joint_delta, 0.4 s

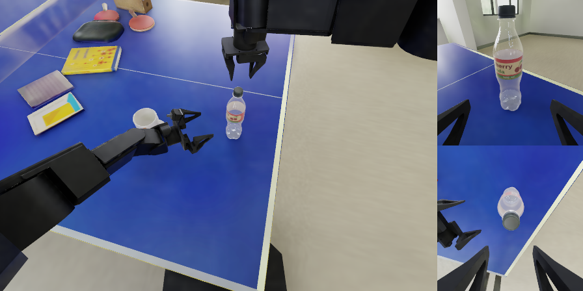R joints -85 9 102 -66 -106 -45 69, 655 -33 305, 0 1 -100, 18 -98 -1, 51. L joints 33 -26 -58 53 25 -33 29, 603 78 143, 46 -88 -12, -89 -46 -3, 95. Torso joints 0. Base. Camera 219 23 668, 50 1 -86, 1 -100 -1

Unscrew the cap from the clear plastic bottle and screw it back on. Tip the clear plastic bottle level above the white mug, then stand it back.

R497496517505480505487501 L491523503480491515555501 B500500500
